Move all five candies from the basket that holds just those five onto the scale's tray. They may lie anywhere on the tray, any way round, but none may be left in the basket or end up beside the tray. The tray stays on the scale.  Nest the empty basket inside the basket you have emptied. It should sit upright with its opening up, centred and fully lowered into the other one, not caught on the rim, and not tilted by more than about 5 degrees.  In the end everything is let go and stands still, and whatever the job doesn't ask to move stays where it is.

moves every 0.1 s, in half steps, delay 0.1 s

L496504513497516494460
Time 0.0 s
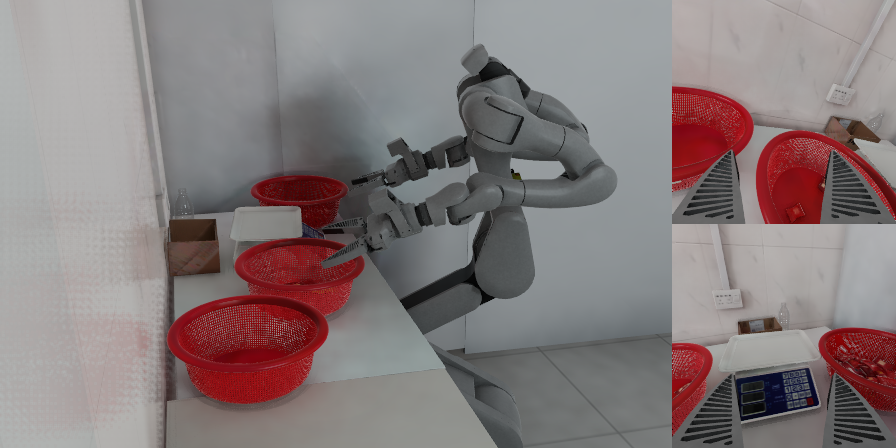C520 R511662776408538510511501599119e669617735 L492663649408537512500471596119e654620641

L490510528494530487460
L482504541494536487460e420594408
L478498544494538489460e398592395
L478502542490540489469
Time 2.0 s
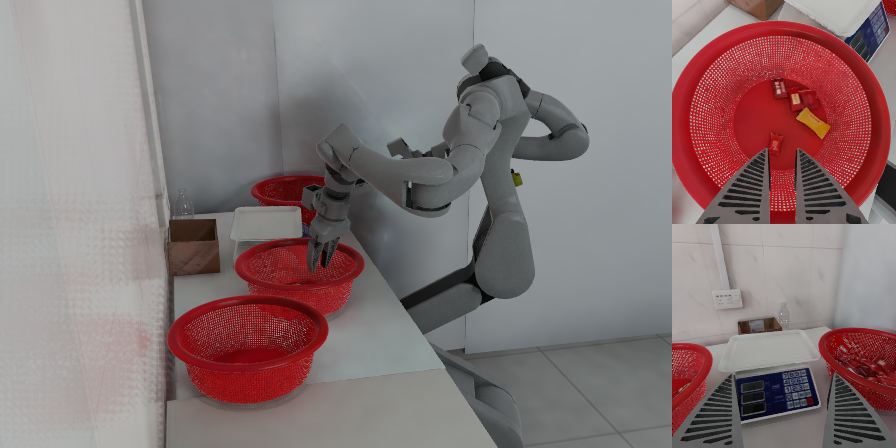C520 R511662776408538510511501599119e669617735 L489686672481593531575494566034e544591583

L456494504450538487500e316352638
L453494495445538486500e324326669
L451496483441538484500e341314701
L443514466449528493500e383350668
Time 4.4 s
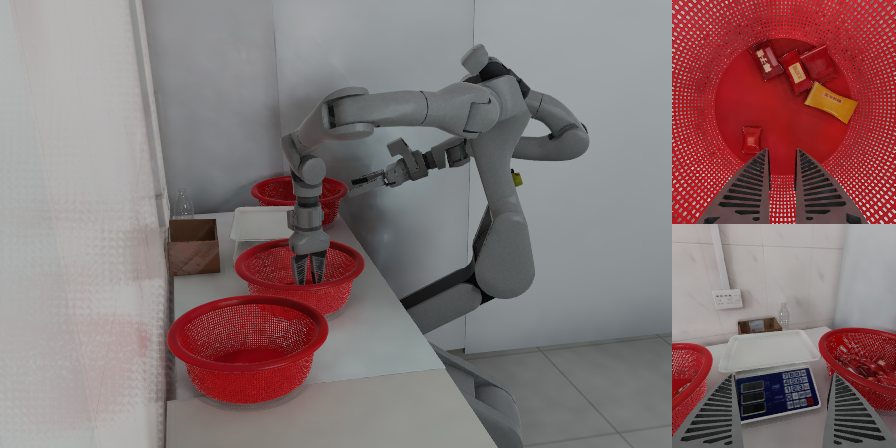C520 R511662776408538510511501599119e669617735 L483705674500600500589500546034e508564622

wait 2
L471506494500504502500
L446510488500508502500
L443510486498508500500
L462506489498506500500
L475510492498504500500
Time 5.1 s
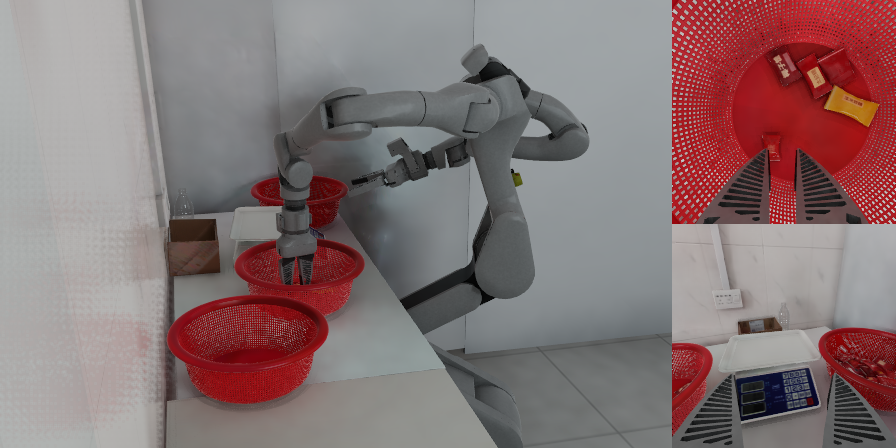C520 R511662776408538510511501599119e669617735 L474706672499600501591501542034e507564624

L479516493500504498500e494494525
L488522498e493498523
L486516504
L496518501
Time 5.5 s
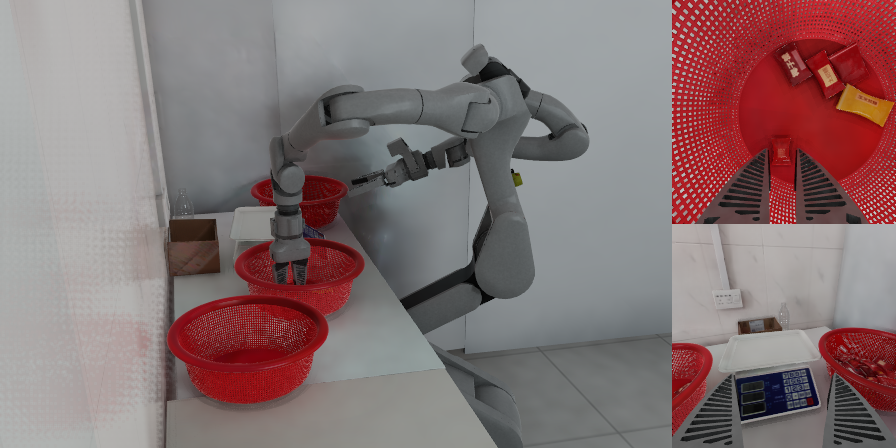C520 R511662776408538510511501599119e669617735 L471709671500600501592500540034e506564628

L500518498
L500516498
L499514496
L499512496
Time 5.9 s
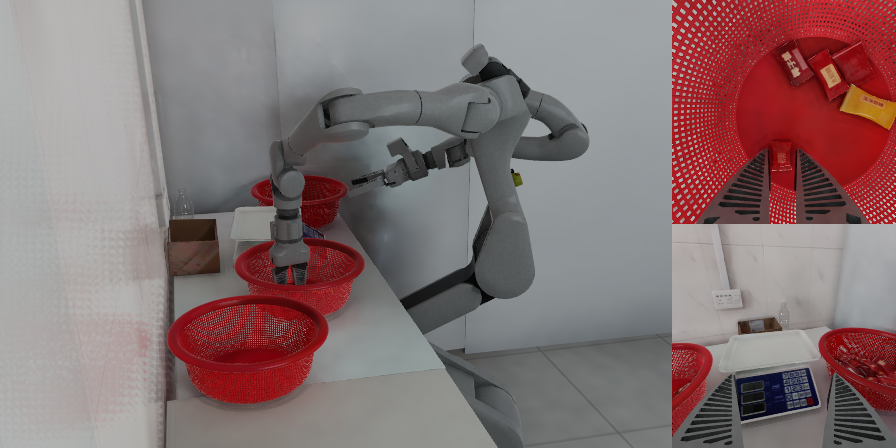C520 R511662776408538510511501599119e669617735 L471712671500600501592500540034e505566629

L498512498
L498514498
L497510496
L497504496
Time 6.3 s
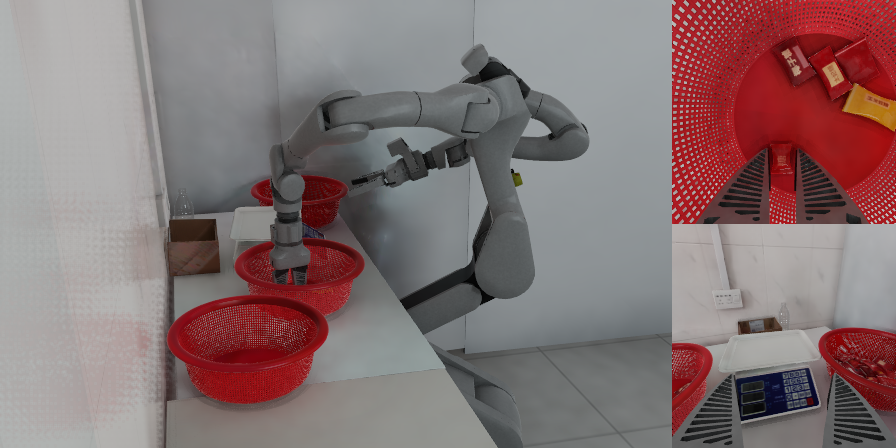C520 R511662776408538510511501599119e669617735 L471714671500600501592500540034e505567629

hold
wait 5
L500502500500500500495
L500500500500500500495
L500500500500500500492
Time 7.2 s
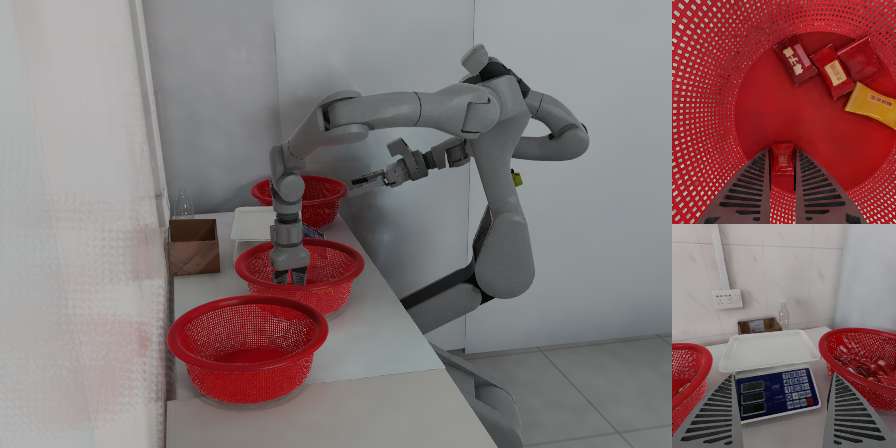C520 R511662776408538510511501599119e669617735 L470714671499600500592500539030e505567629

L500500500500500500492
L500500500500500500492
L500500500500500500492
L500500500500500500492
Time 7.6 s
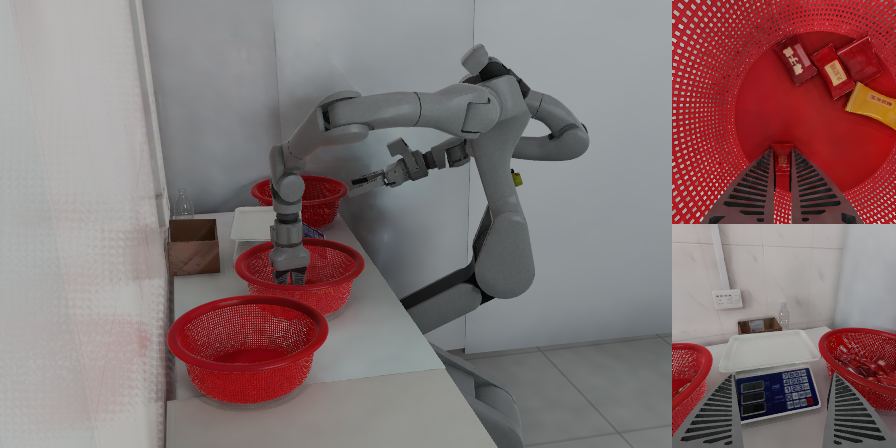C520 R511662776408538510511501599119e669617735 L470714671499600500592500539017e505567629

L500500500500500500492
L500500500500500500495
L500500500500500500495
L500500500500500500506
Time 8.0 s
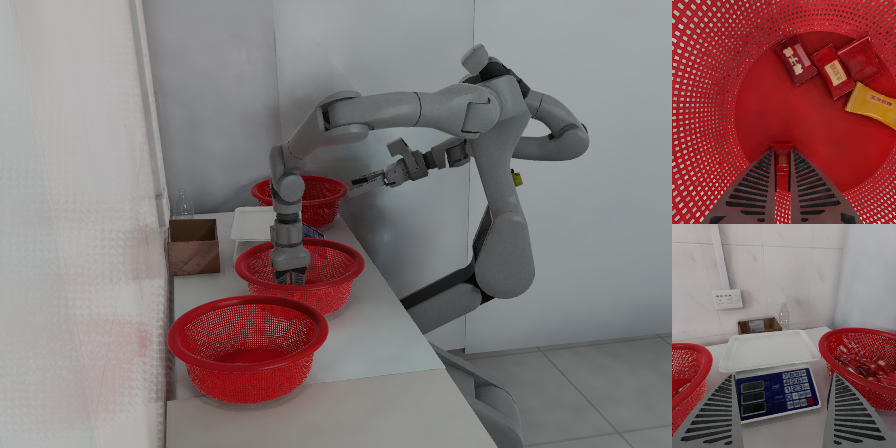C520 R511662776408538510511501599119e669617735 L470714671499600500592500539017e505567629

hold
hold
hold
L500476502
L500454502500502502500
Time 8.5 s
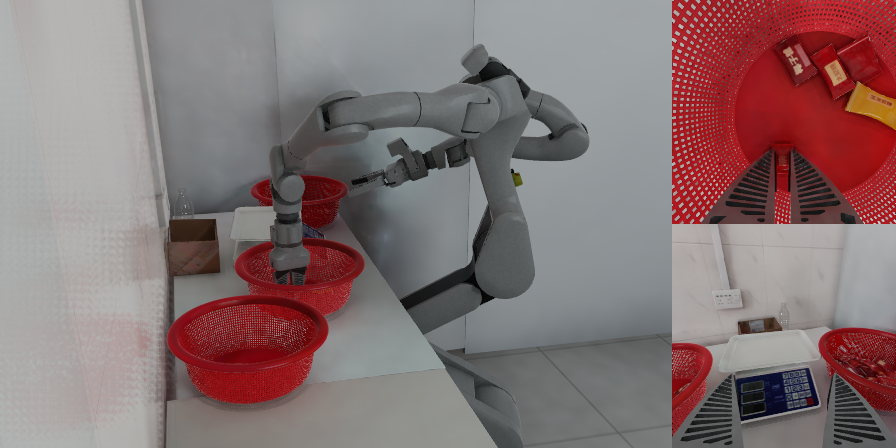C520 R511662776408538510511501599119e669617735 L470714671499600500592501539017e505566629

L499426518500510502500
L495408535503518504500
L489396550503526506500
L490390556503532506500
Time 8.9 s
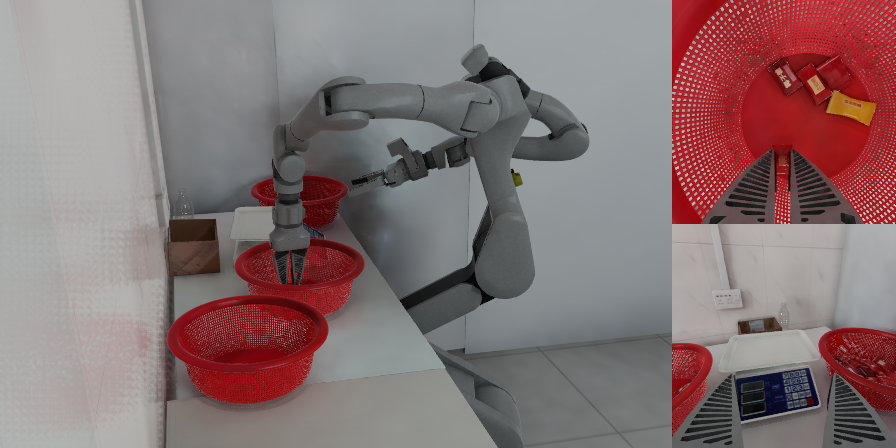C520 R511662776408538510511501599119e669617735 L470700675498600501595502531017e507558629

L485402577503536508500
L483414591501538508500
L487442591501532506500
L488464583503526506500
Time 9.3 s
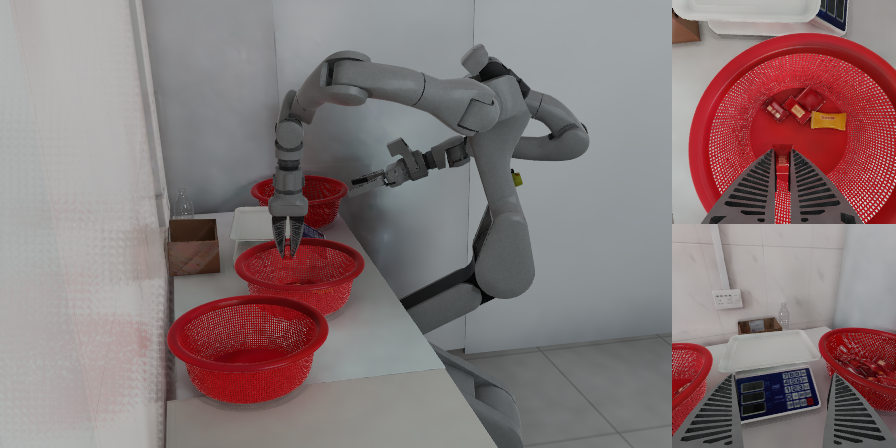C520 R511662776408538510511501599119e669617735 L467681692494600504600506505016e510546637

L490476574503522506500
L490482574501522504500
L489486576501522504500
L491490578503522504500
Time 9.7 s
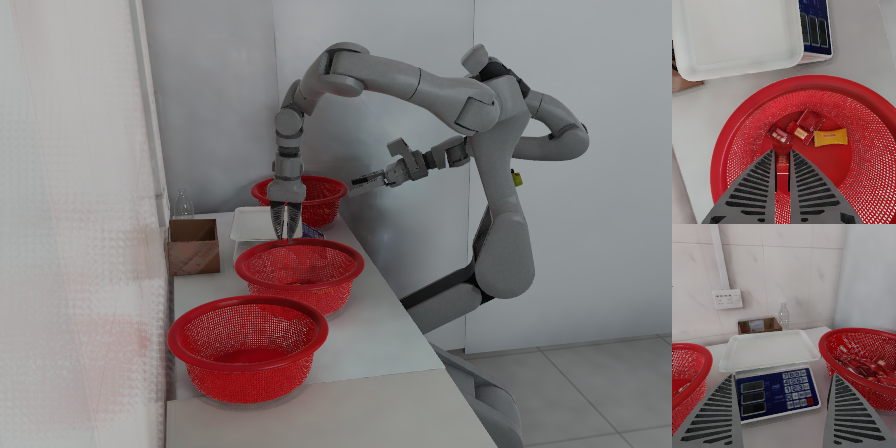C520 R511662776408538510511501599119e669617735 L465678704492600505599508491016e510544646

L493496578503520504500
L493498578501520504500
L495500578501520504500e499520549
L495502578501522504500e499524547
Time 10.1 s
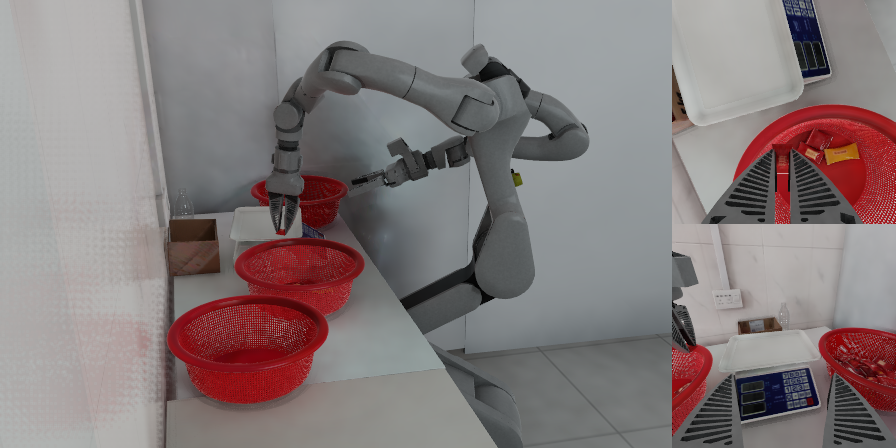C520 R511662776408538510511501599119e669617735 L462677721489599507596512475016e511546659

L499508575500520502500
L497506577501520504500
L497510577501522504500
L497516575501522504500
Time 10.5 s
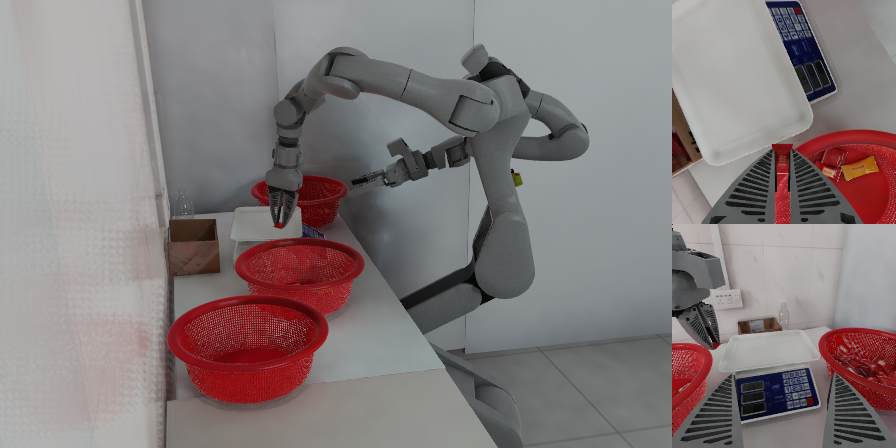C520 R511662776408538510511501599119e669617735 L460678734488599509592515463016e511550667

L498520567501520504500
L499516553500516502500
L501522534500512500500
L499526524500510502500
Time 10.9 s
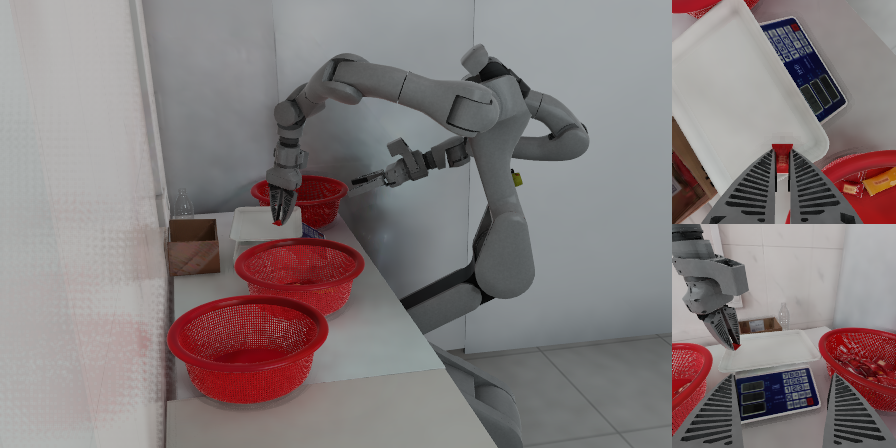C520 R511662776408538510511501599119e669617735 L459681746486598511586517452016e513555677

L503526518498508502500
L502522516
L502518514500504500500e495524505
L501512508e493520497
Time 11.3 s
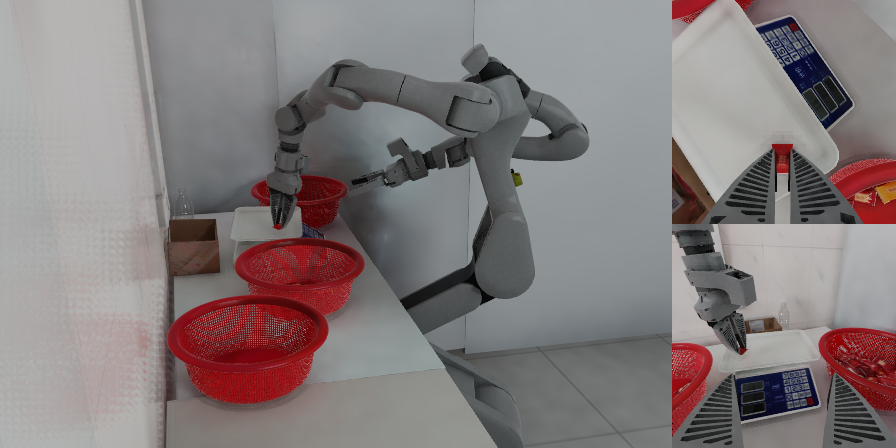C520 R511662776408538510511501599119e669617735 L458685749485598511583518448016e514559680

L505512503
L500510502500500500500
L499510504
L499510504
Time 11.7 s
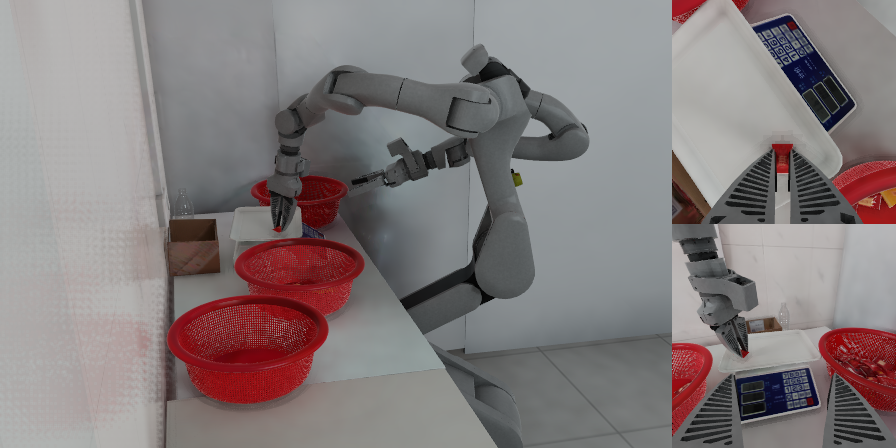C520 R511662776408538510511501599119e669617735 L458687750485598511583518447016e513561680

L499510504
L501508504
L500506502
hold
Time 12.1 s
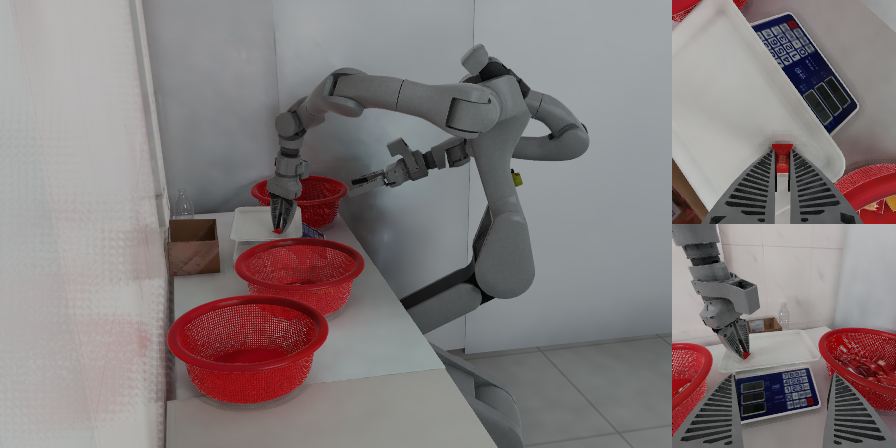C520 R511662776408538510511501599119e669617735 L458689751485598511583518447016e513563681

hold
hold
hold
L500498502500502500527
L500496500500502500527
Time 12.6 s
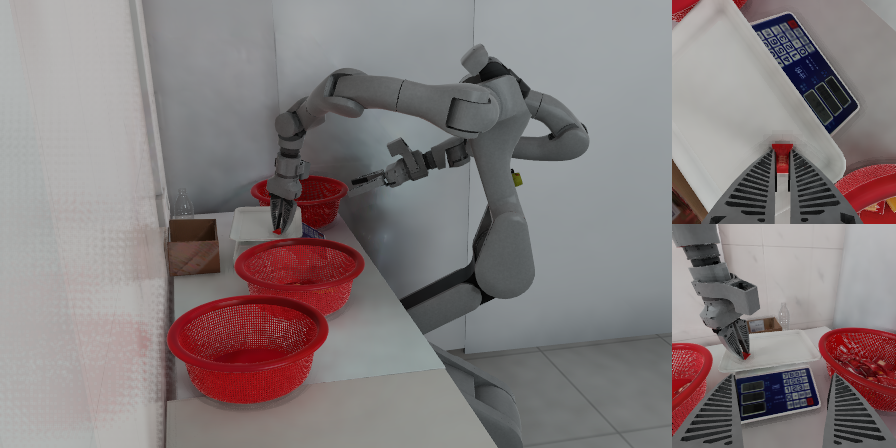C520 R511662776408538510511501599119e669617735 L458689751485598511582518446027e513562681

L502486498500502500516
L502476498
L512458482498510498500
L524444470496516499500
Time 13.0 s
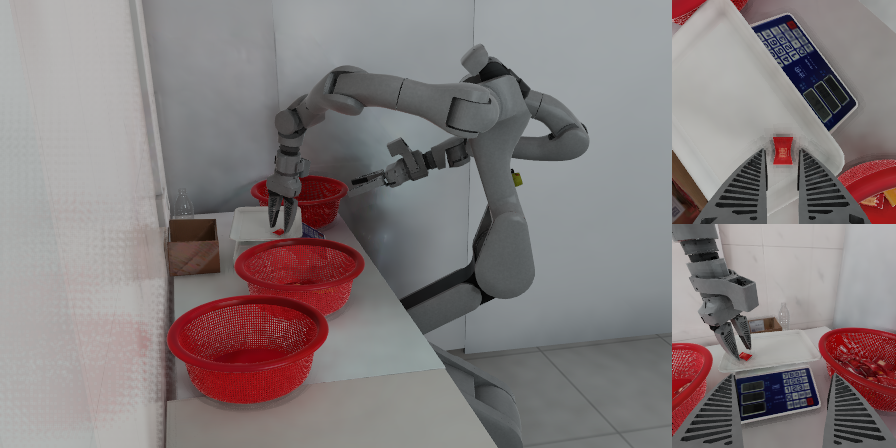C520 R511662776408538510511501599119e669617735 L460686749486598510581517443042e513559678

L529440451496524499500
L534444439494528499500e491440426
L535458434494526499500
L540472442496524499500
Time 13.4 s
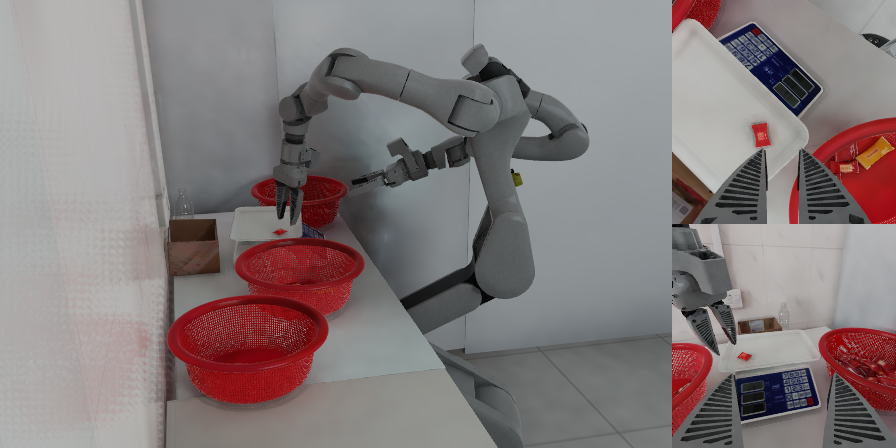C520 R511662776408538510511501599119e669617735 L465677740488599509571514431042e512549669

L538482438496524499500
L536486438496524499500
L538492440496522499500
L538494440497522496500
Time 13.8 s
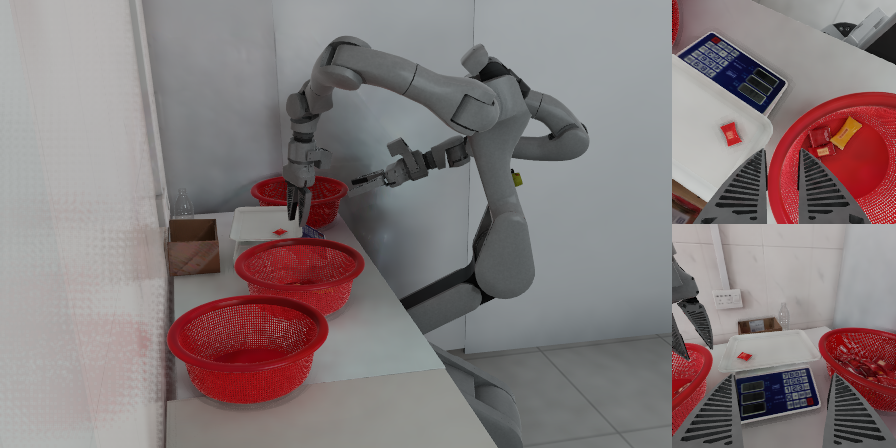C520 R511662776408538510511501599119e669617735 L473674727491599507558511419042e512542657

L538502442497524496500e499490439
L538508442496526499500e500496441
L542520443495526497500
L540528444495526495500
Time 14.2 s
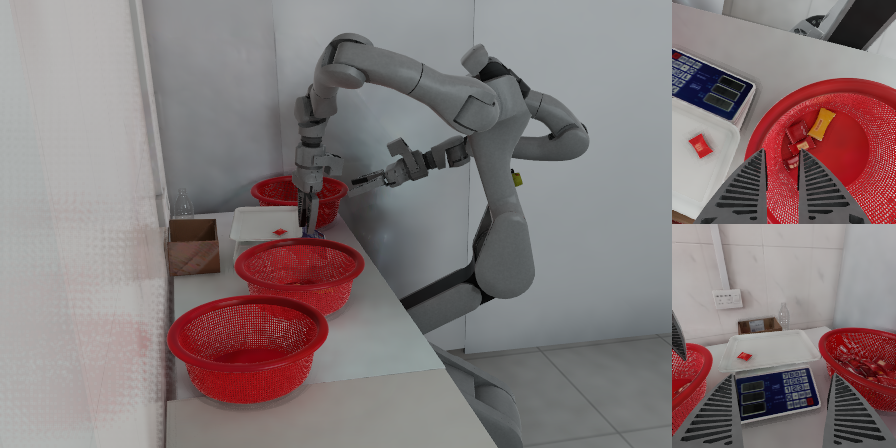C520 R511662776408538510511501599119e669617735 L481676716493600505543508410042e512540647

L534540453497526496500
L531548461497526496500
L528556468497524494500
L525564474497524494500
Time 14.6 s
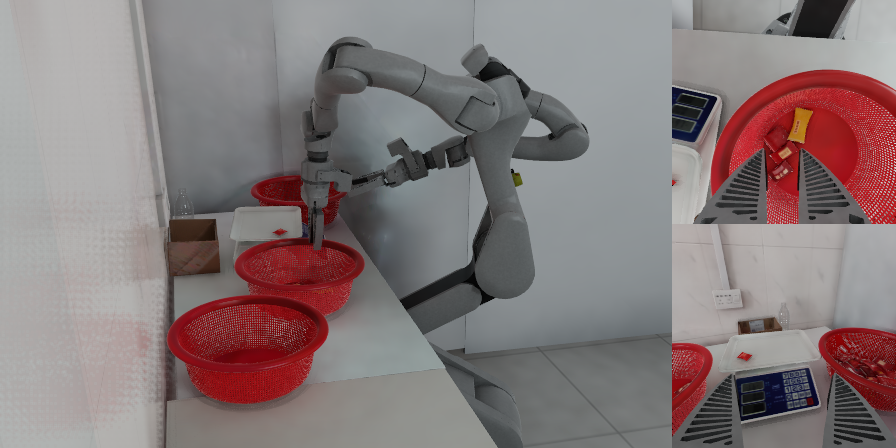C520 R511662776408538510511501599119e669617735 L487685706496600503525504403042e511543642

L521560479497520496500
L518554483497516496500e483538496
L514546488499514496500e485538496
L513540490499510496500
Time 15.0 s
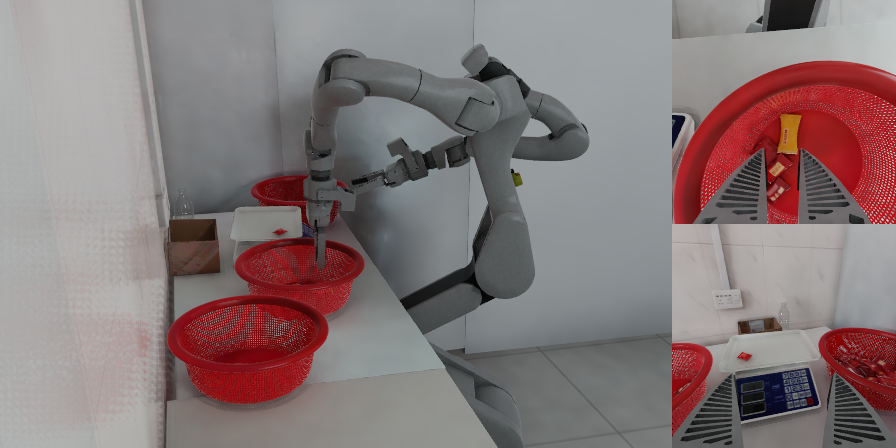C520 R511662776408538510511501599119e669617735 L490696702499600502512502401042e508549643

L509532491500508498500
L507524493500508498500
L507520495500506498500
L506516497
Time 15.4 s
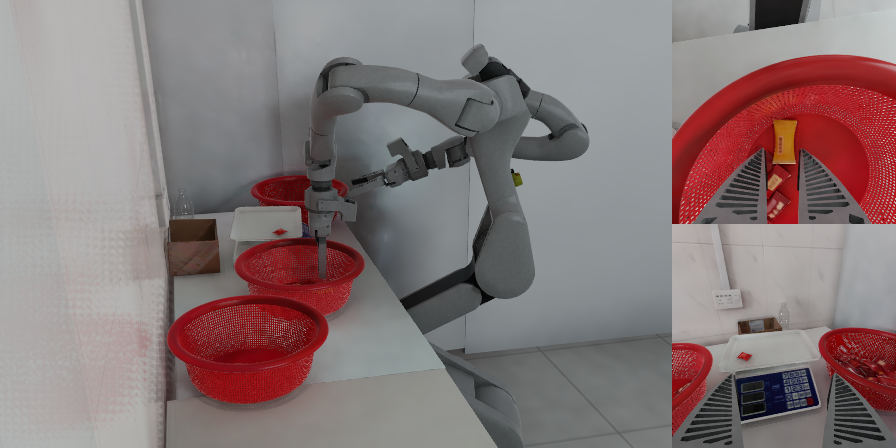C520 R511662776408538510511501599119e669617735 L491703700500600502505502400042e506553643

L506512497498504500500
L502508498
L500508498
L500510498
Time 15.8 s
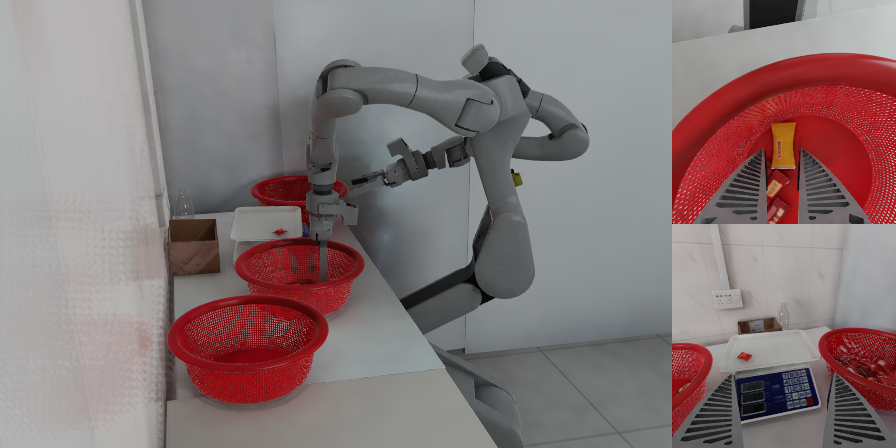C520 R511662776408538510511501599119e669617735 L492705700500600501504501400042e506555644

L500512500
L500510500
L500506500
hold
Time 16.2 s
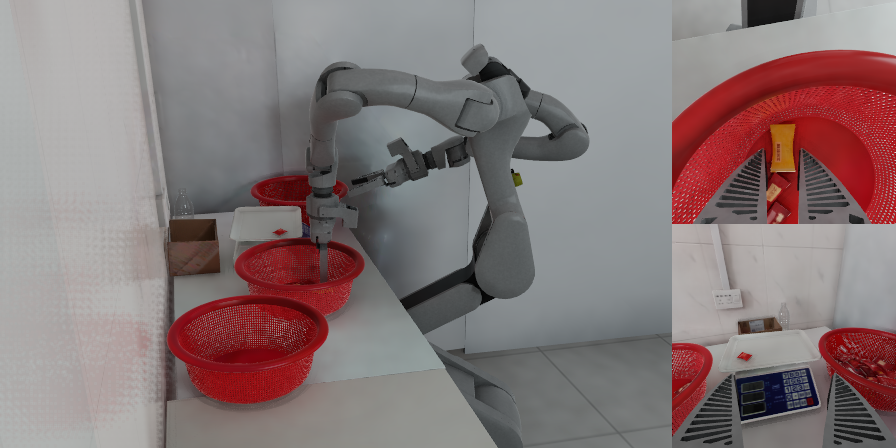C520 R511662776408538510511501599119e669617735 L492707700501600501503501400042e506556644

hold
hold
hold
hold
hold
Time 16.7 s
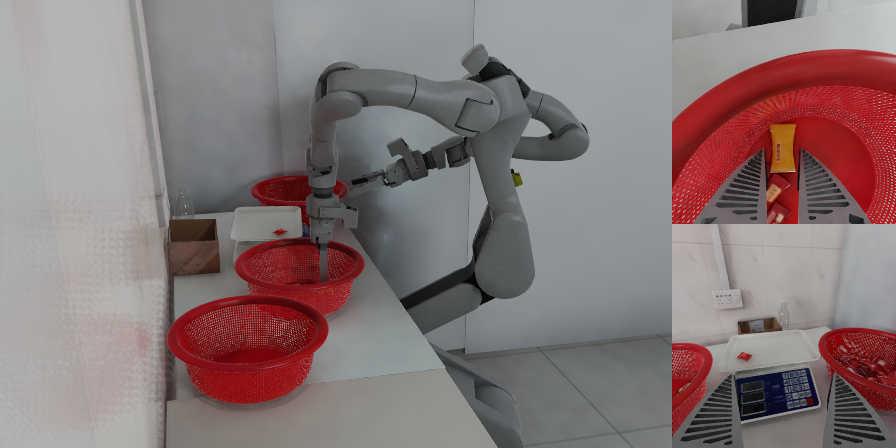C520 R511662776408538510511501599119e669617735 L492707700500600501503501400042e505556645

hold
L498512498
L498524498
L502526500
L502520500
L502516500
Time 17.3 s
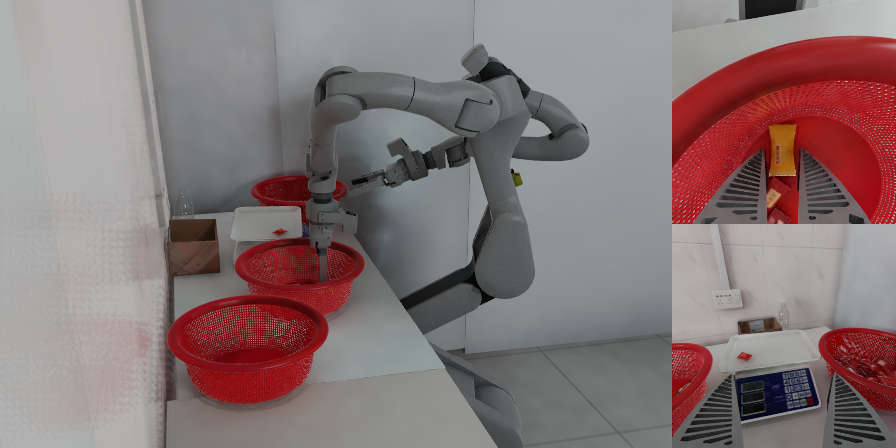C520 R511662776408538510511501599119e669617735 L492711699500600501503501400042e505559646

L502512500
L502512500
L500510500
L500510500
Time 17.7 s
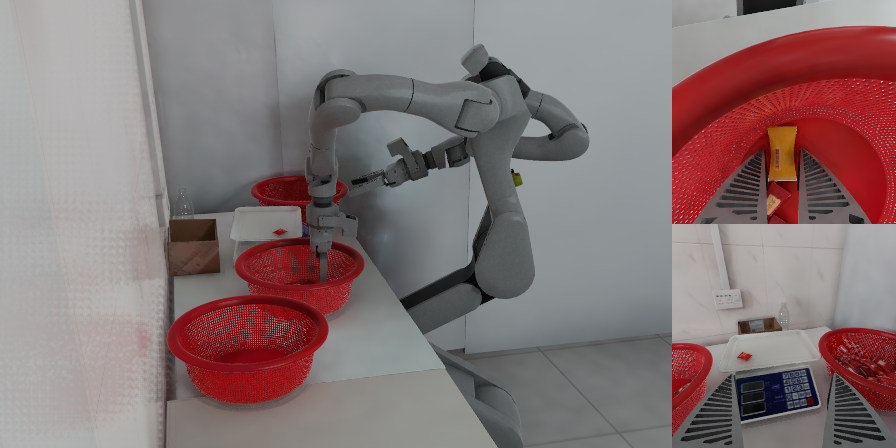C520 R511662776408538510511501599119e669617735 L492713699500600501503501400042e504561646

L500510500
L500508500
hold
hold
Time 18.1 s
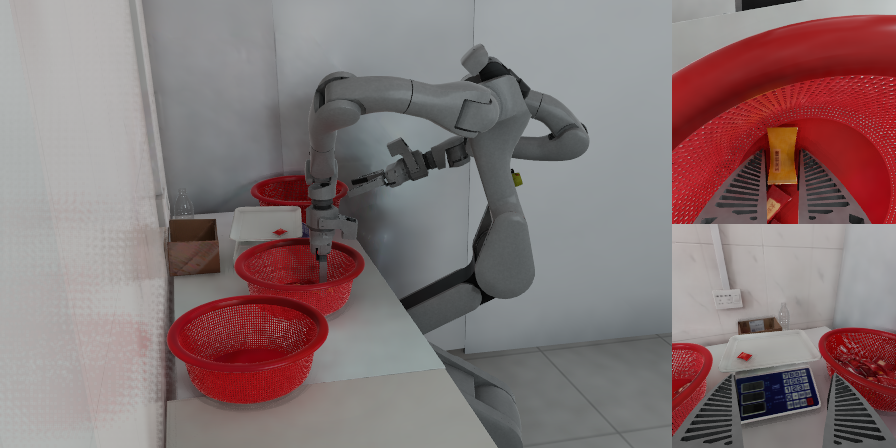C520 R511662776408538510511501599119e669617735 L492715699500600501503501400042e504562647

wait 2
L500500500500498500495
L500500500500498500495
L502500500502500498492
L504500499502500498492
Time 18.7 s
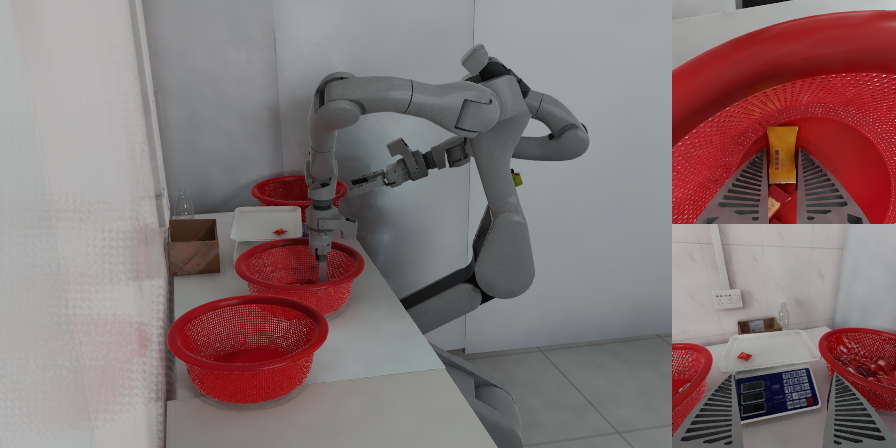C520 R511662776408538510511501599119e669617735 L491715699500600501504501400036e504562647

L502500500500500500492
L502500500500500500492
L502500500500500500492
L502500500500500500492
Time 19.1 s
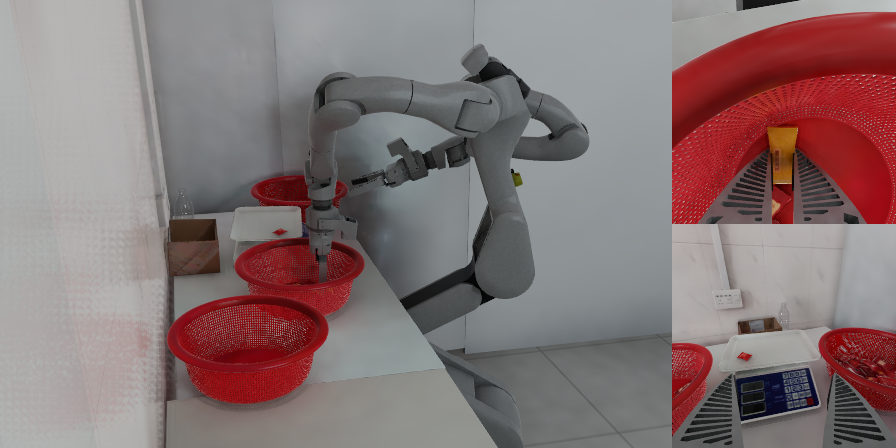C520 R511662776408538510511501599119e669617735 L492715699500600501504501400026e504562646

L502500500500500500495
L500498500500500500495
L498498500500500500506
hold
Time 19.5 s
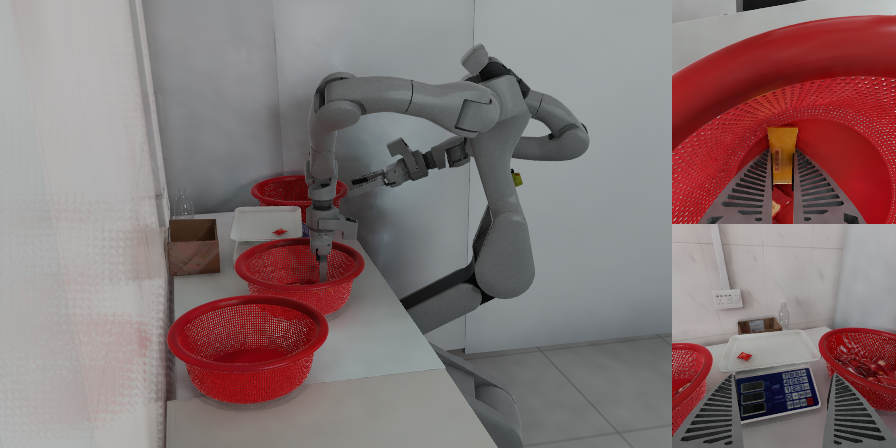C520 R511662776408538510511501599119e669617735 L492715699501600501504501400026e504561646

hold
hold
L498476500
L498454502
L490426516503500504500
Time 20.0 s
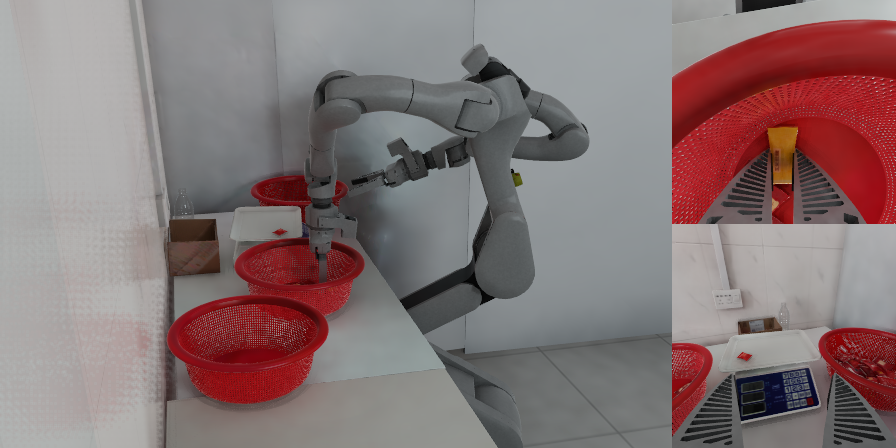C520 R511662776408538510511501599119e669617735 L491711699501600501504501400026e505558645

L481408523505500505500
L470394531505500507500
L466388533505500509500
L454396547508500511500e519460477
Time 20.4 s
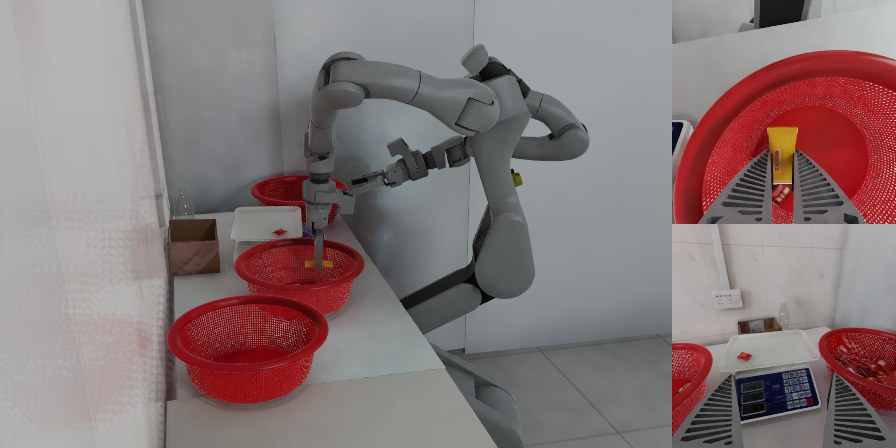C520 R511662776408538510511501599119e669617735 L487691704496600504504504400026e508548642

L443406557508500511500e512476488
L443440553505500509500
L449462550505500507500
L456474549505502505500
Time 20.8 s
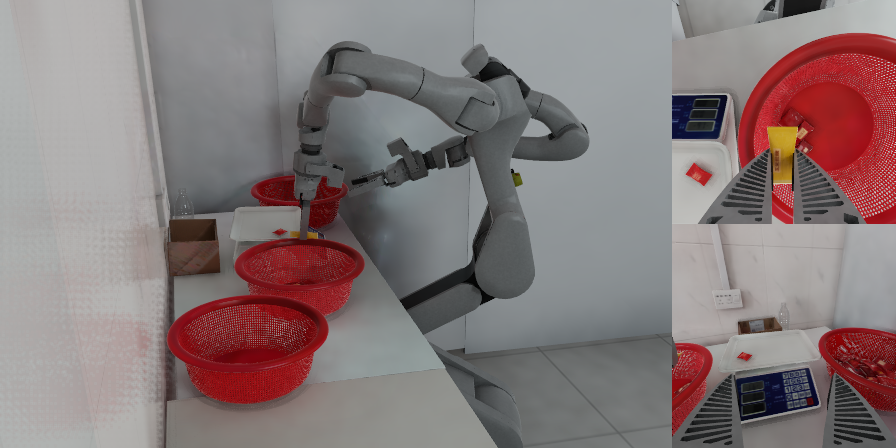C520 R511662776408538510511501599119e669617735 L475677715489599508504509400026e510544642

L456482549505502505500
L455490551503500506500
L453492553503500506500
L453496555505502505500
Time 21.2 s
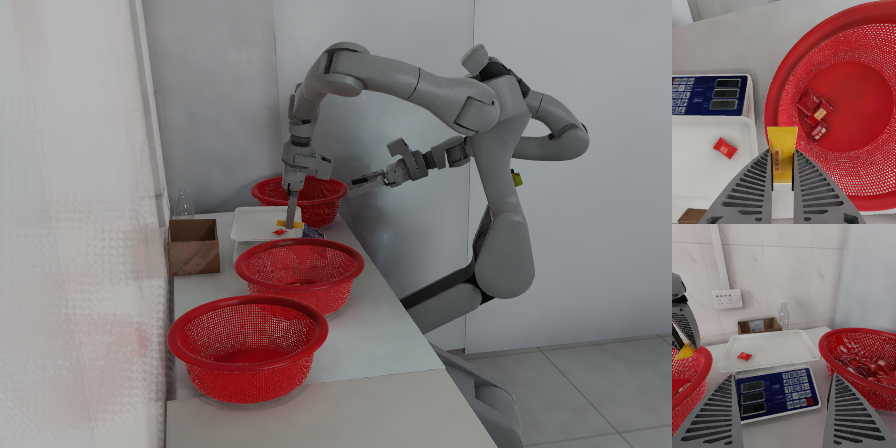C520 R511662776408538510511501599119e669617735 L466674723485598510504511401026e510545648

L453500553505502505500
L451504555503500506500
L452506557503500506500
L453506555503502506500e494538545
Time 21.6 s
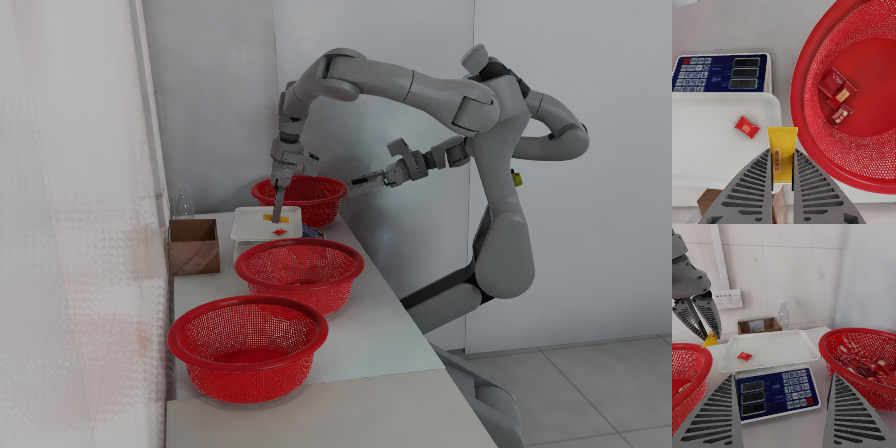C520 R511662776408538510511501599119e669617735 L456673733481597513504514401026e509549657

L453510555505502505500e494542543
L455518553505502505500
L459518552503502506500
L468522545503502506500
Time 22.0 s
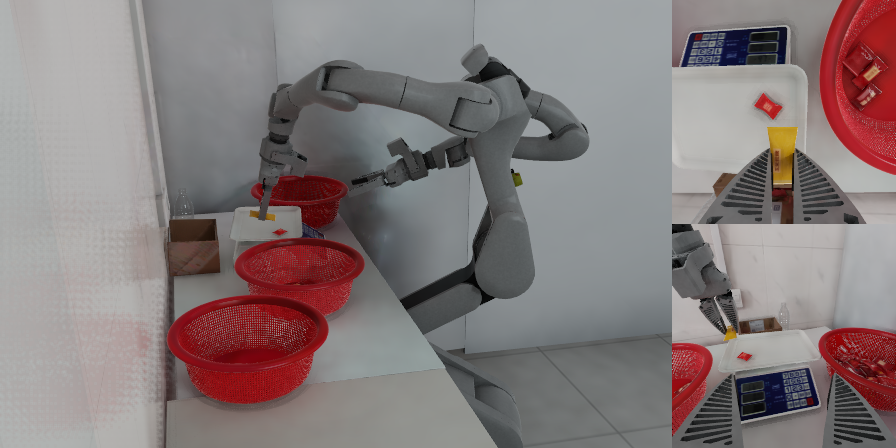C520 R511662776408538510511501599119e669617735 L444675744476596516503517401026e508557667

L475528538505502505500
L487536522
L497538508
L503534504500500502500
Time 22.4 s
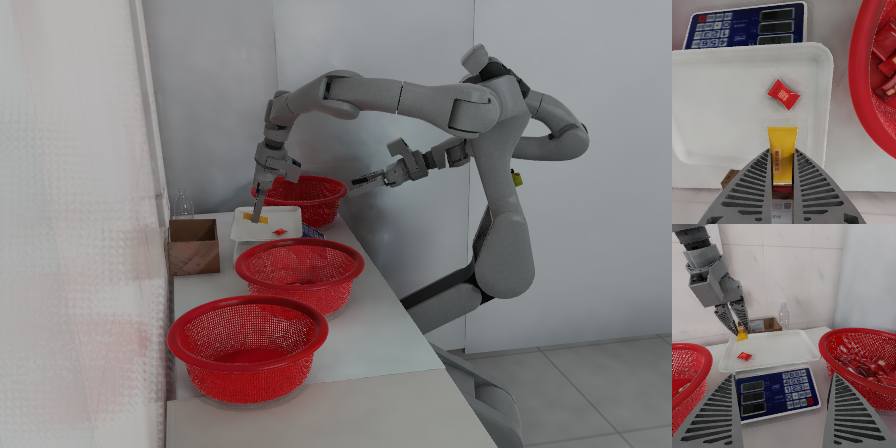C520 R511662776408538510511501599119e669617735 L440680749474595518502519402026e509563672

L503528504
L500524502
L498520500
L498514500
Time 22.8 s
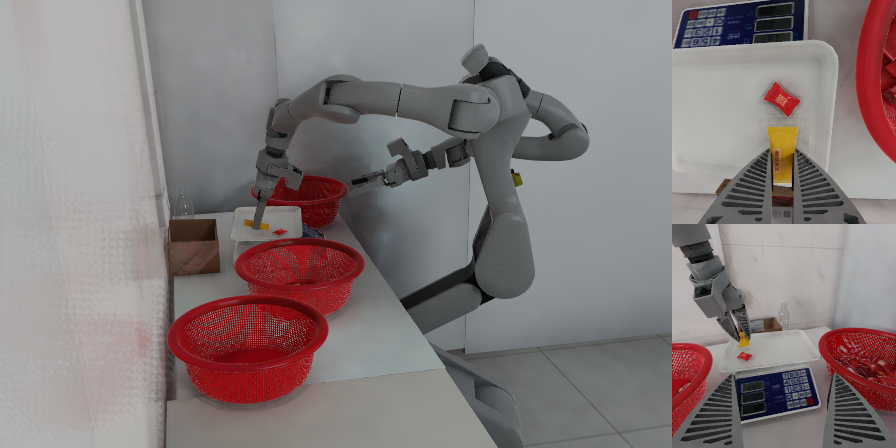C520 R511662776408538510511501599119e669617735 L440684750473595518502519402026e509565673

L498512502502500502500
L498512502e495510493
L500510500
L500510502
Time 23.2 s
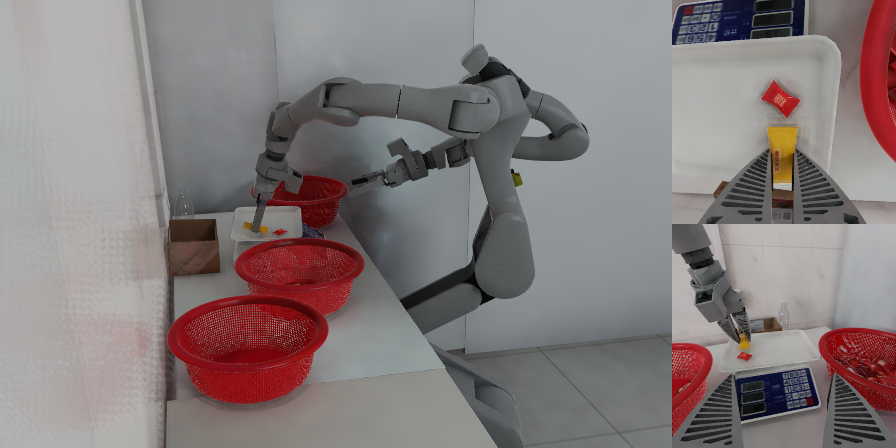C520 R511662776408538510511501599119e669617735 L440687750472594519502520402026e508567672

L496510503
L499506504
L503502506
L503500504
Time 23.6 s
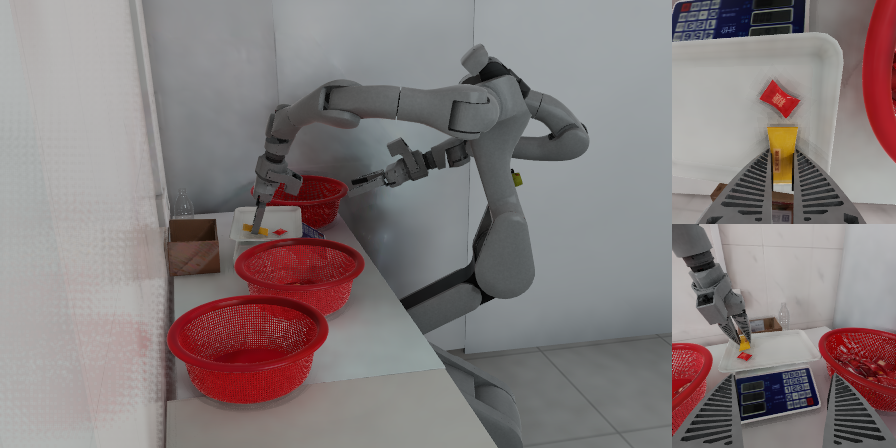C520 R511662776408538510511501599119e669617735 L439688750472594519502520402026e508568673

L503500504
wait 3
L500498502500502500521
L500496502500500500521
L500486500500500500513
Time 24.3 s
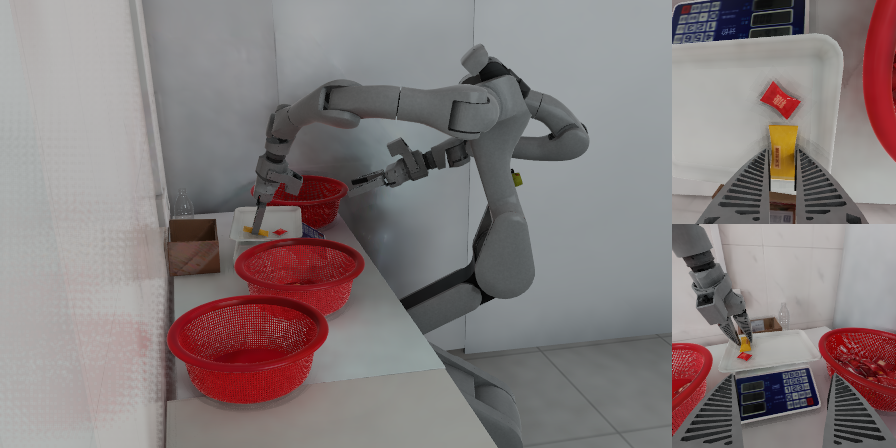C520 R511662776408538510511501599119e669617735 L440688750472594519501520402039e508567673

L499474496
L507454477495506497500
L516438457491512495500
L521442447491514495500
